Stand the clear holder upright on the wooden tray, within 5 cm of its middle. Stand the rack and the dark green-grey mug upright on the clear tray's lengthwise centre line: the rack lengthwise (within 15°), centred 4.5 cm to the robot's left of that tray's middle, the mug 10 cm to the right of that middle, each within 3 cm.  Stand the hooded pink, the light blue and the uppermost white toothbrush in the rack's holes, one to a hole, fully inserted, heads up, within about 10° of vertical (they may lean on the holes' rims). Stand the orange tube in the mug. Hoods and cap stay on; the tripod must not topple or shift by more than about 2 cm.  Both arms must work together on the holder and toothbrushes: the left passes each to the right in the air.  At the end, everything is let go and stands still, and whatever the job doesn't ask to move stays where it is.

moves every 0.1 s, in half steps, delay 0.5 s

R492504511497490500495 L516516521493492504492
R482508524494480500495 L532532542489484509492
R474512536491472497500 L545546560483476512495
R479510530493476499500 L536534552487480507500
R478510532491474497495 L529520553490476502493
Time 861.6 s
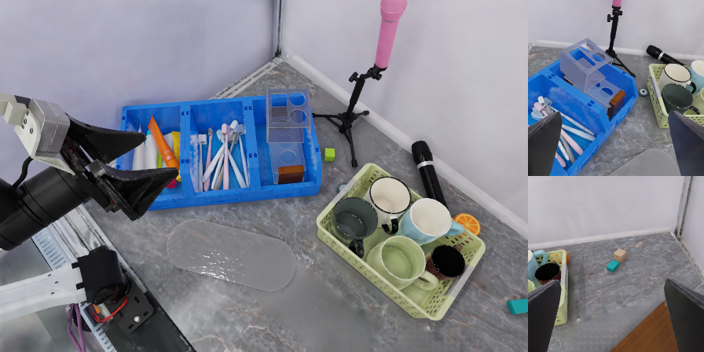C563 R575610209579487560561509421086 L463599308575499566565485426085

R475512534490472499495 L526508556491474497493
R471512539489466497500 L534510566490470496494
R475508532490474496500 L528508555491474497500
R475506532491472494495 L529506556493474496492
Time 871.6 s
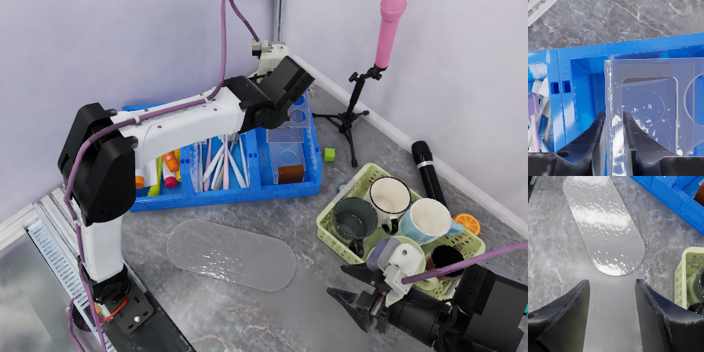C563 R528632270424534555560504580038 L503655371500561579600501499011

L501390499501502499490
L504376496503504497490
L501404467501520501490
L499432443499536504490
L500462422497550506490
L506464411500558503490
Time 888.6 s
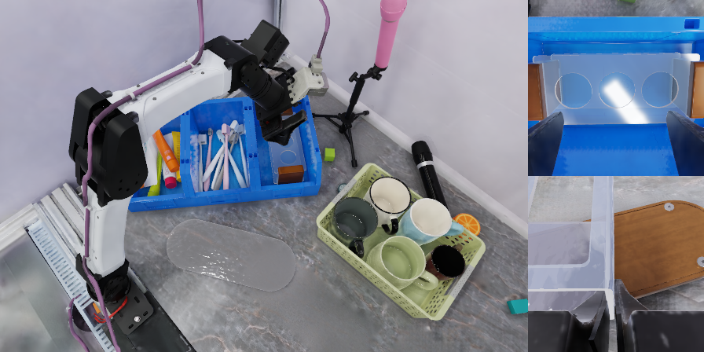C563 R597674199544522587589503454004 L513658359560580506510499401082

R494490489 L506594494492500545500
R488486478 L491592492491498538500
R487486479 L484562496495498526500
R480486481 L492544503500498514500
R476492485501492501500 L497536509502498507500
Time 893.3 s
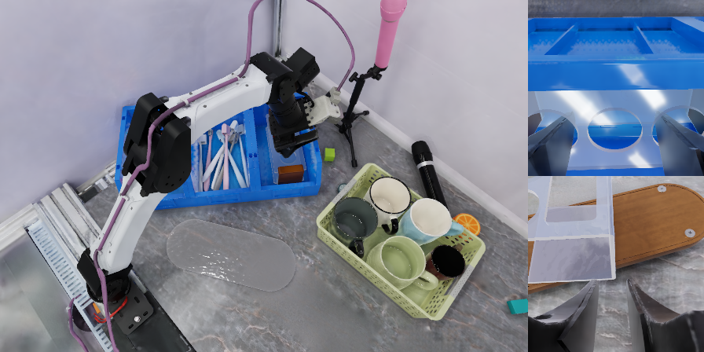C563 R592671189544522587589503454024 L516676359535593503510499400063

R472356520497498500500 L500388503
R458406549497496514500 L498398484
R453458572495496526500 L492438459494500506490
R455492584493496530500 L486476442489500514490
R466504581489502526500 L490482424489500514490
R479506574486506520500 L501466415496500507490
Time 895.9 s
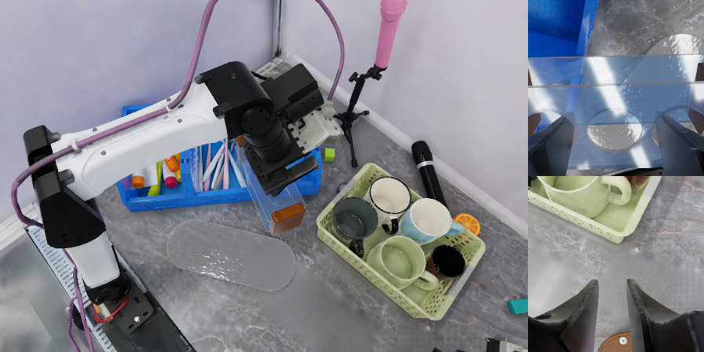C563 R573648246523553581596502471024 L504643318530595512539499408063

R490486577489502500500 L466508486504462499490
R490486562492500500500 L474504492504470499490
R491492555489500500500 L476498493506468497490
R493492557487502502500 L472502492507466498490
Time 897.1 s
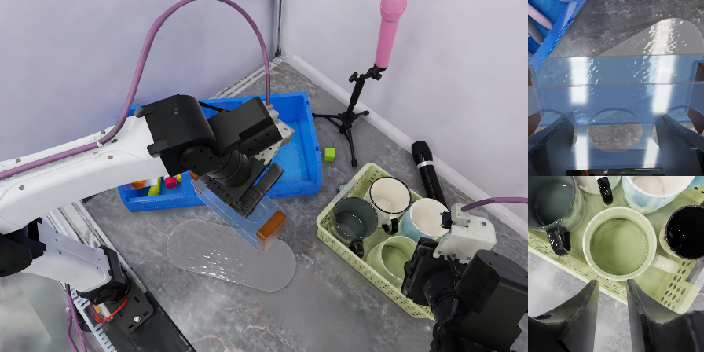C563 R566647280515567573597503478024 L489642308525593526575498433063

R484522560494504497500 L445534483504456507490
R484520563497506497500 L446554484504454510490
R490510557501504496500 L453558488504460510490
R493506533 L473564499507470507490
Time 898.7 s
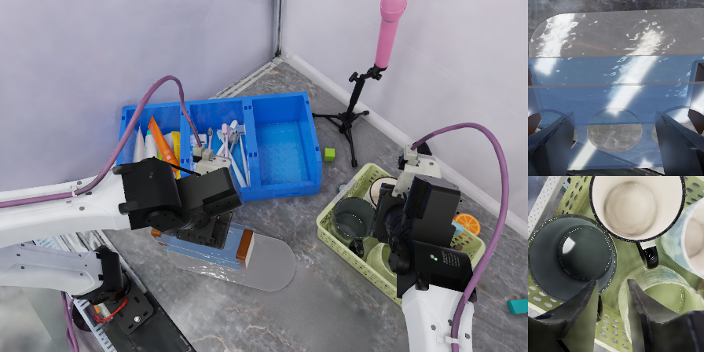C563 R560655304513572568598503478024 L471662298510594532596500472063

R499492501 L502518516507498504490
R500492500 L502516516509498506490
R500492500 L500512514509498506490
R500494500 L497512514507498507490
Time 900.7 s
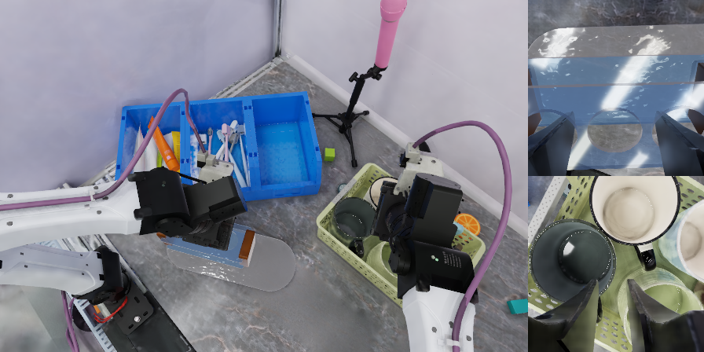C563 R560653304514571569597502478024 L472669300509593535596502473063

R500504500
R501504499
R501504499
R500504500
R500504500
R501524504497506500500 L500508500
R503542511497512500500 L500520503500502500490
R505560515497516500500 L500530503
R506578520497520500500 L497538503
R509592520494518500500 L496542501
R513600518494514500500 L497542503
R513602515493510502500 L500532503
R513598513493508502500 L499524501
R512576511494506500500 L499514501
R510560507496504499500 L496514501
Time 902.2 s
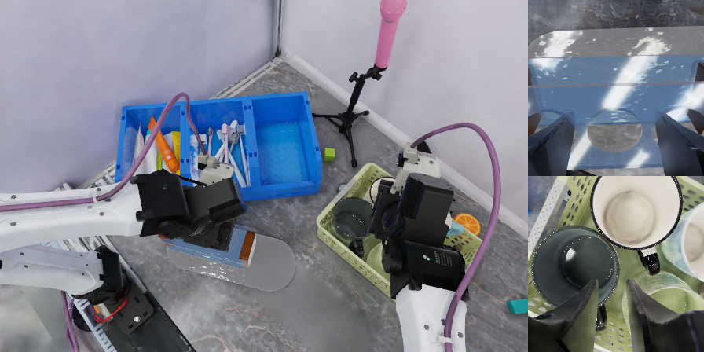C563 R559656306519569570596503472024 L472672300509593536596501472063

R509550503494504500500 L493514502500500503519
R507546501493504499500 L493514502500500503519
R508544500493504499500 L493512502500500503517
R508544500493504499500 L492510500
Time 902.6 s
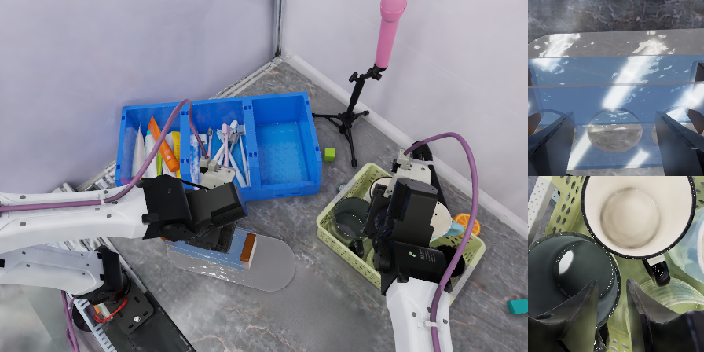C563 R560664308520570569595503470024 L472674300510593536596501472063

R506542500493502499500 L493508499
R503532497494502500500 L496504499
R503516497
hold
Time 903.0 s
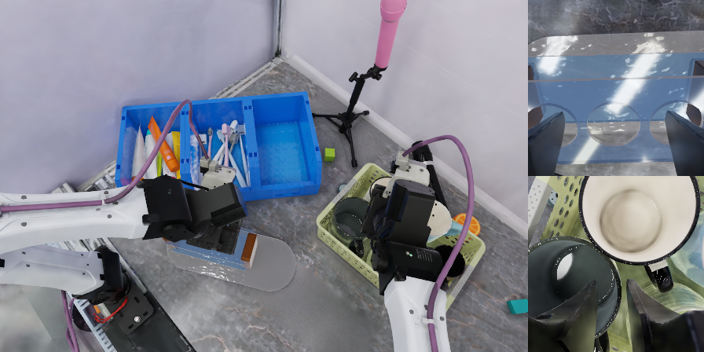C563 R560665309520569569595503469024 L473675300510593536596500472081

R501494501
R500494500 L497476500
R500496500 L497450500
R500496500 L496424501
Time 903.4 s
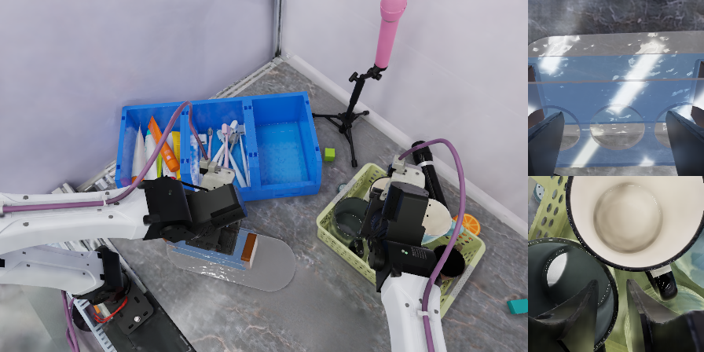C563 R561671308521572566595501468024 L472676300509593536596501472081

R500496500 L500402503
L485396510
L466396515
L454406516
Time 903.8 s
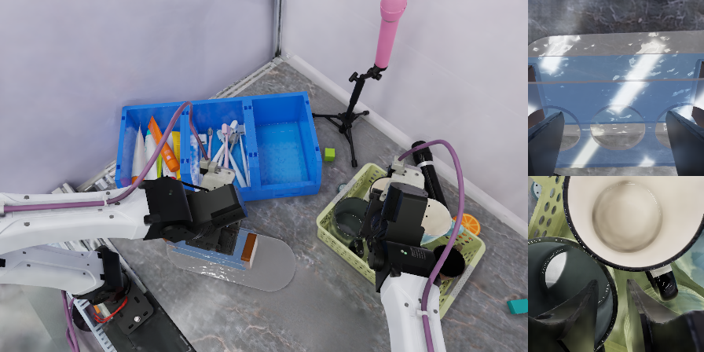C563 R561671309522571567595501468024 L471675300508593535596502472081

L459410528503498503500
L467416537507498501500
L475426540508496500500
L495448554520490500500
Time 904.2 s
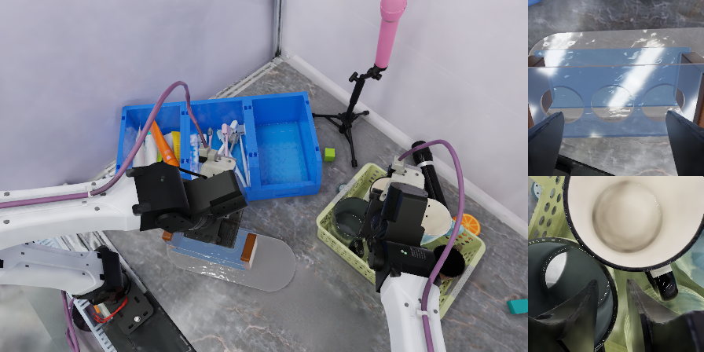C563 R561671309522571567595502468024 L473664301510593536596501472081

L512468565528484500500
L518480556525486500500
L534484569531482494500
L547482581537476488500
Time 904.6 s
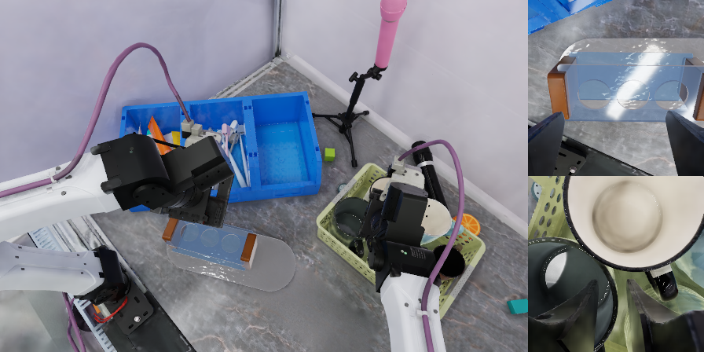C563 R561671309522571567595502468024 L468652307509592539597501476081

L544478573535478487500
L548482580537476485500
L547480581537476485500
L544480578537476485500
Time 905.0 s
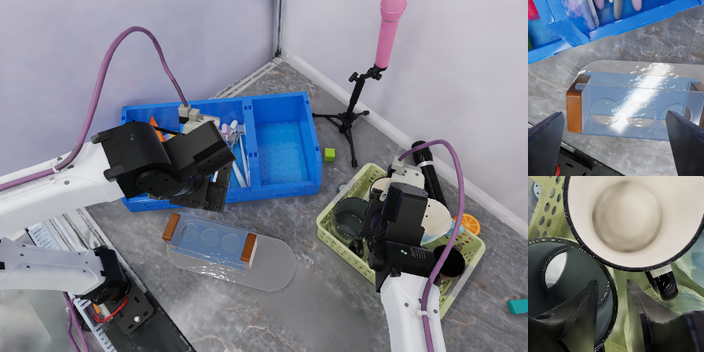C563 R561671309522571567595502468024 L468650314503589546598507480081

L537484574529480487500
L529482567524484487500
L522482560520488486500
L519484552517492488500
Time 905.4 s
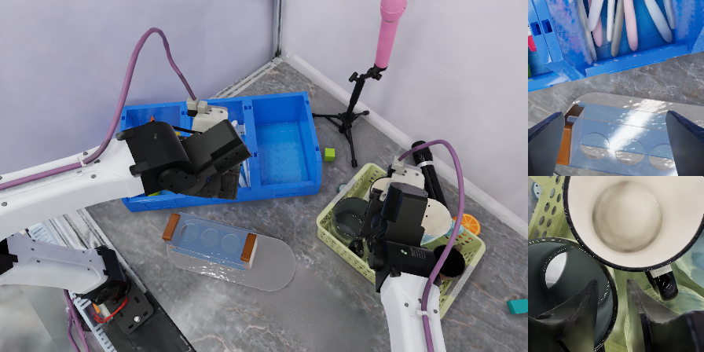C563 R561671309522571567595502468024 L473652322500582558599508488081

L519486544514494491500
L515488537513496493500
L513492532510496496500
L509490531510496496500
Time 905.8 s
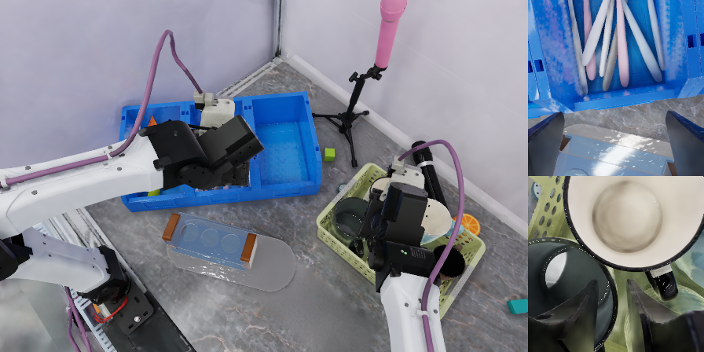C563 R561671309522571567595502468024 L476653331497576565600507497081

L509492531510498496500
L508492527508498497500
L507490521507498496500
L506492514506498497500
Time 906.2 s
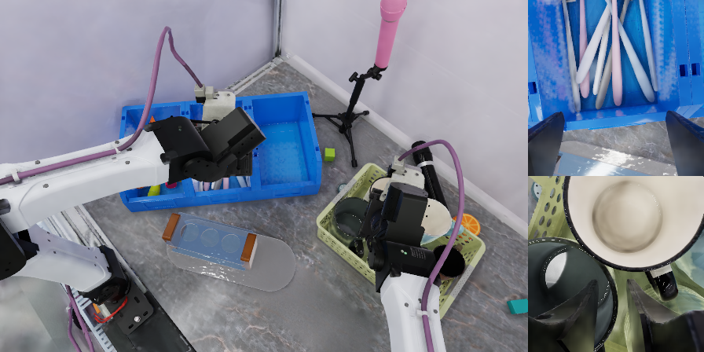C563 R561671309522571567595502468024 L478654336497573568600504500081

L504490510506498497500
L504490510506498497500
L503490508506498497500
L503490508
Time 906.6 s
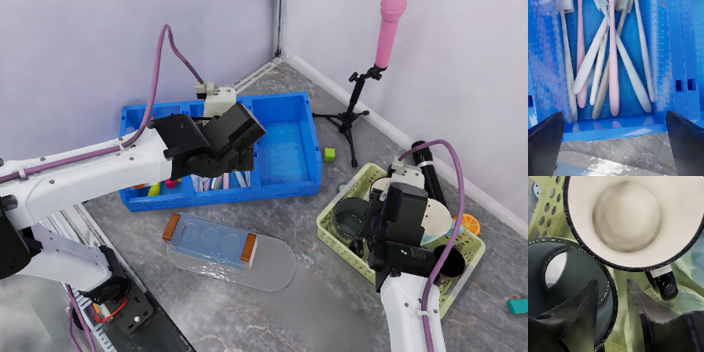C563 R561671309522571567595502468024 L478654339497572570600504501081

L502492507
L501494504
L500494503
L501496501
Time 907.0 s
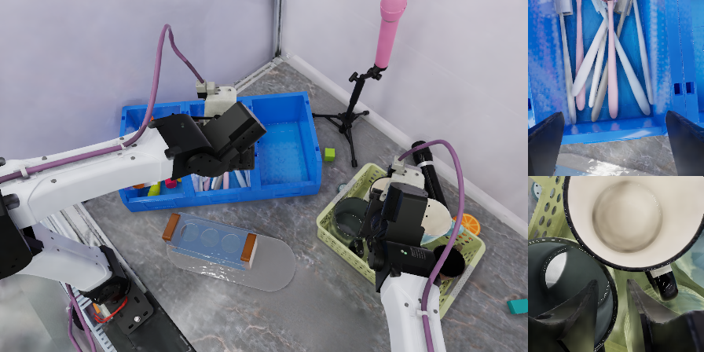C563 R561671309522571567595502468024 L479654340497571570600503501081

hold
hold
hold
hold
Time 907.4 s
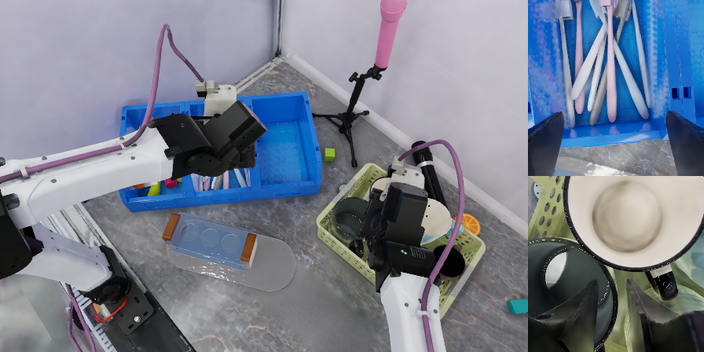C563 R561671309522571567595502468024 L479654341497570571600503502081

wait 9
R499498499500500500476 L500510497483500500489
R500498500500500500476 L500522492467500499489
R500498500500500500484 L498538484450502499480
R500500500500500500494 L495556470438504501488
R500500500500500500494 L495564459431506503480
R500500500500500500494 L496562452429508501488
L496560449428508500480
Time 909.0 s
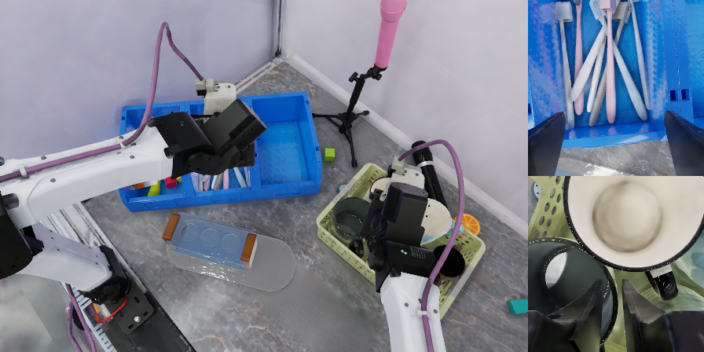C563 R561671308522571567594501467007 L479652342497571570600501503071

L496558446428508500487
R500470500 L496562446426508498479
R500440500 L498566445428506497487
R500412500 L498576448442506497491
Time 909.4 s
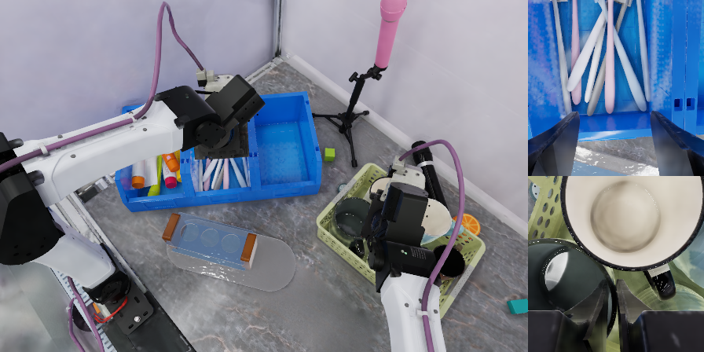C563 R561671308522571567594501467007 L479658343497586551600501505048

R500388503 L498582451458506498500
R500378506 L501584456472506498500
R499376507506500500494 L499594460479504499500
R496382507506500500494 L499576469483504497500
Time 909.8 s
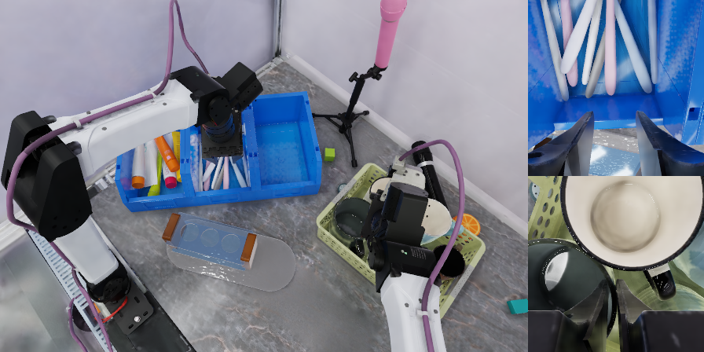C563 R561670308522572566594501467007 L478665342497596528600502504028

R492394506 L501552473486502497500
R466436495 L502526477489502497500
R440476481494500503494 L500518477489502497500
R433506477490500504494 L495518473487502499500
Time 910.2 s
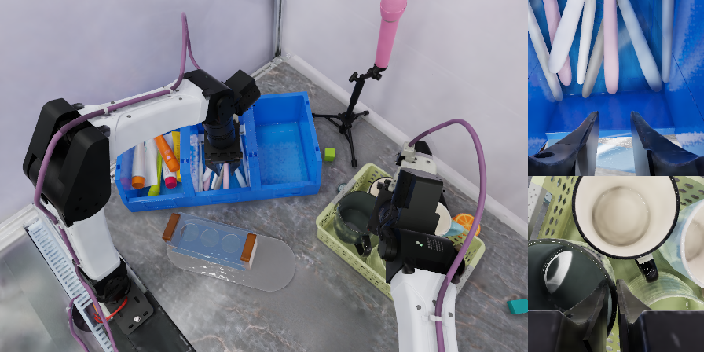C563 R562655307522573565594500467007 L478676338497599512600502502024

R424494469 L495518470486502500500
R427458469508504500494 L494516472487500502500
R439436471518506498494 L494512480490500502500
R439428477525506497494 L494508486493500502500
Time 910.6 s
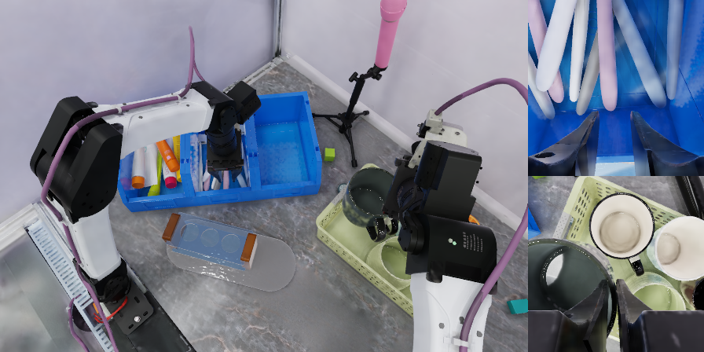C563 R561637308523569569595501468007 L478680339498599512600502502024

R437438484528508497494 L496506490
R437460484525508497494 L496502493
R435482484523508497494 L497500497
R435494487521508498494
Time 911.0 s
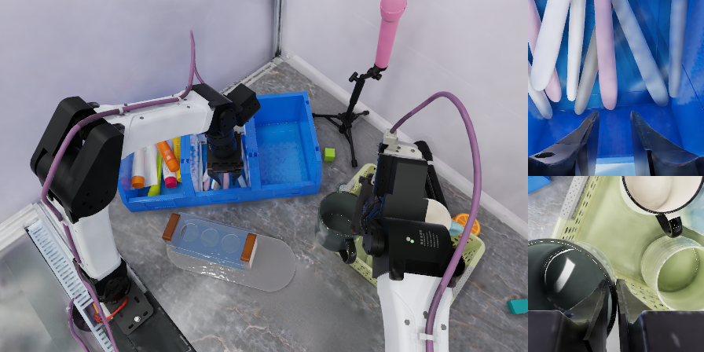C563 R547646300518579558596500471007 L478682337499600509600501501024

R443494493523508497494
R453506502524510498494
R463518512525510500494
R478512520525510500494
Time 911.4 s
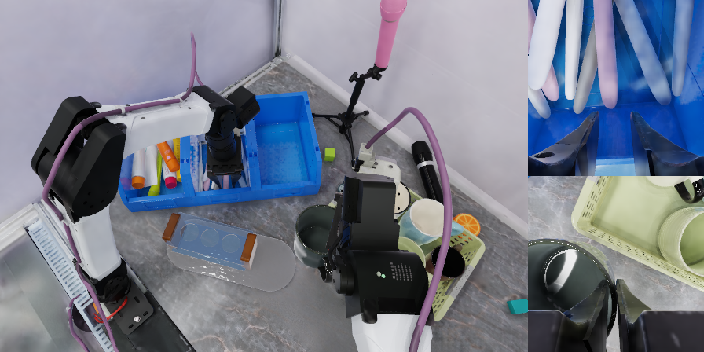C563 R535643290519578560596499471007 L478682336499600507600501501024

R488518530525510500494
R494514538525510500494
R498512540525508500494
R498496540525508500494
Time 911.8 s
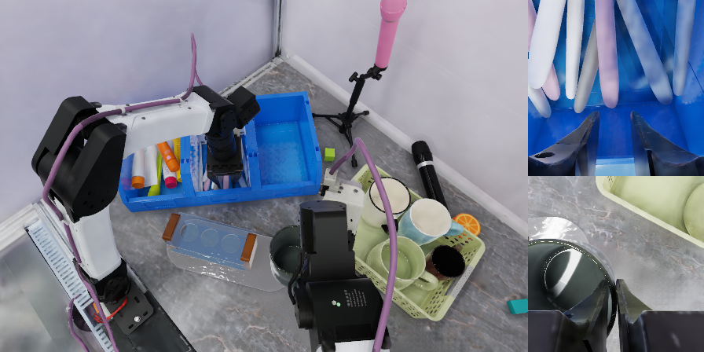C563 R526649284519578559596498472007 L478682335499600506600501501024

R496494538524506498494
R496494538523506500494
R496498535521506498494
R498500531518506498494
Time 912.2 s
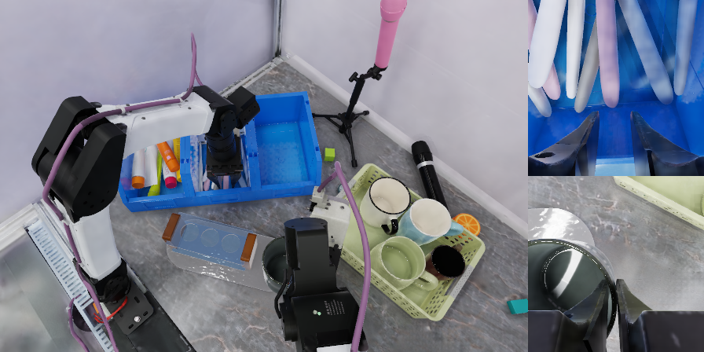C563 R523658283520578559596498471007 L478682335499600506600501501024

R498500531518506498494
R498500531517506500494
R498500531517506500494
R498502531517506500494
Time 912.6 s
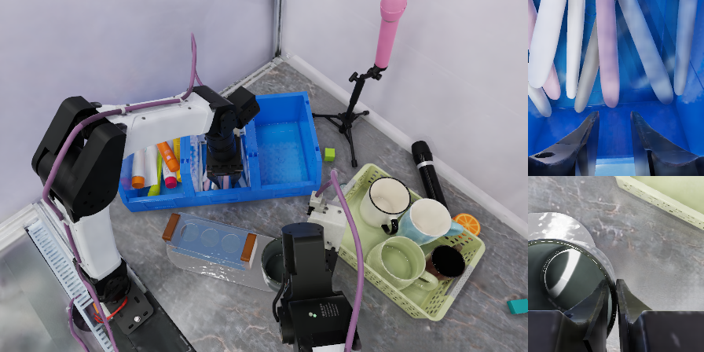C563 R523662284520576561595499470007 L478682335499600506600501501024

R498500531516504498494
R499496530514504500494
R499492530514504500494
R499492530514504500494
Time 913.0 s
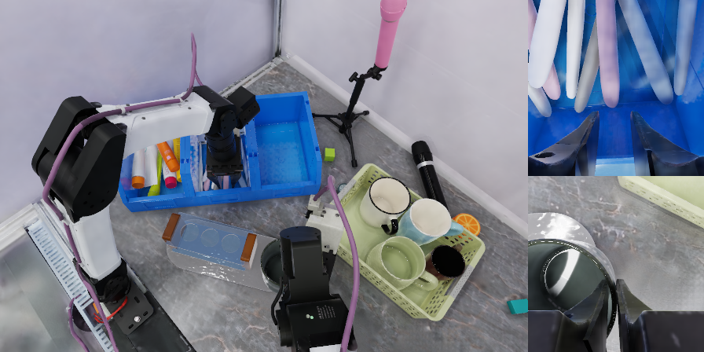C563 R522664284520576562595499470007 L478682335499600506600501501024

R499492530513504498494
R500492528513504498494
R500494525513504498494
R499496521510504498494
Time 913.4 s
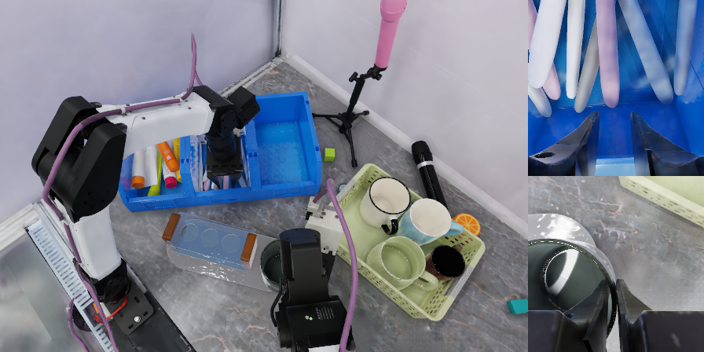C563 R522665284520575563595500470007 L478682335499600506600501501024

R499502516506504500494
R500508506
R501510501
R501504499
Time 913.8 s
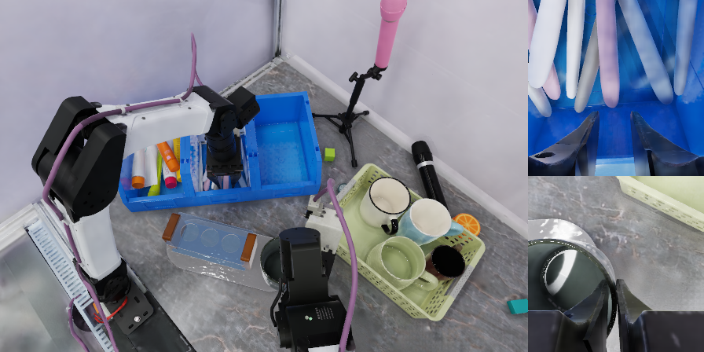C563 R522664285521574565595500469007 L478682335499600506600501501024

hold
hold
hold
R494508506494500500494 L500508503
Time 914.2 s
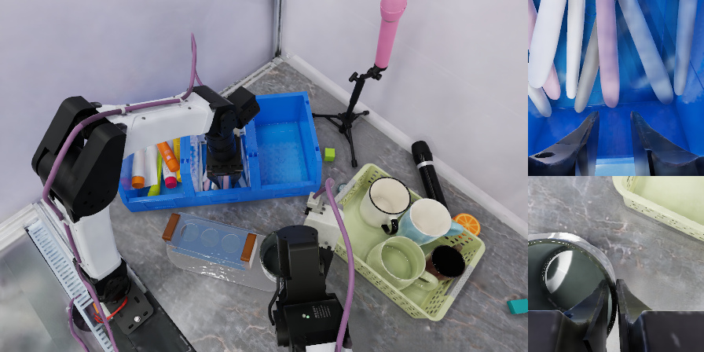C563 R522664288522571567595501468007 L478682335499600506600501501024

R487514513489500500494 L499514504
R486516514486500500494 L499514504
R486514512489500500494 L497518503
R489508503492500500494 L497518503
R493506499493500502494 L497520503
R496502501 L496520501
R497502503 L493522499
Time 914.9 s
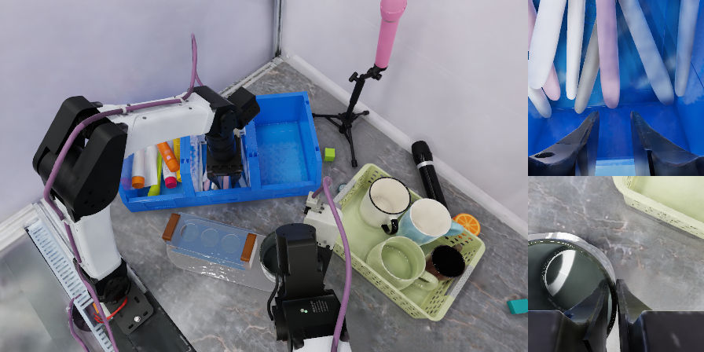C563 R521667289522573564594500467007 L478683335498600506600502501024

R497504503 L491524497
R497510500 L490528496
R497510500 L489526495
R497510500 L490522493
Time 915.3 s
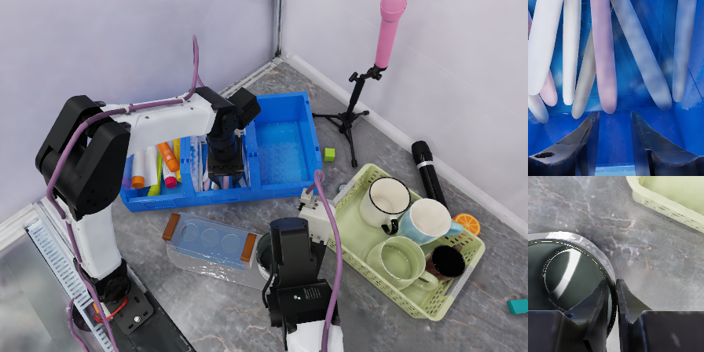C563 R520670290522576562594499467007 L479684336499600506600501501024

R499510499 L489516495
R499510499 L490514496
R497510497 L489514495
R499510496 L489514495
